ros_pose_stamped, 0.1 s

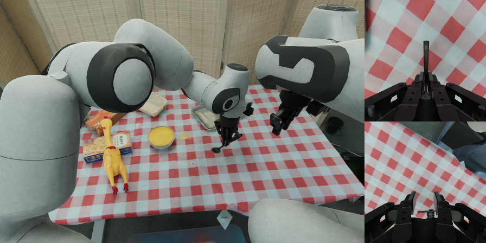R 320 -308 288, 0 0 -100, -54 84 0, 30. L 447 -193 71, -11 1 -99, -80 -59 8, 6. Camera -100 -8 762, 70 -1 -72, -4 -100 -2
right_pose: {position: {x: 0.3202, y: -0.3084, z: 0.2881}, orientation: {x: -0.281, y: 0.960, z: 0.001, w: 0.001}}
right_gripper: {position: 0.0299}
left_pose: {position: {x: 0.4474, y: -0.1930, z: 0.0711}, orientation: {x: 0.892, y: -0.450, z: -0.050, w: 0.018}}
left_gripper: {position: 0.0062}

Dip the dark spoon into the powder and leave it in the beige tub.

right_pose: {position: {x: 0.3201, y: -0.3086, z: 0.2881}, orientation: {x: -0.281, y: 0.960, z: 0.001, w: 0.001}}
right_gripper: {position: 0.0298}
left_pose: {position: {x: 0.4408, y: -0.1553, z: 0.1027}, orientation: {x: 0.836, y: -0.537, z: -0.066, w: 0.088}}
left_gripper: {position: 0.0001}
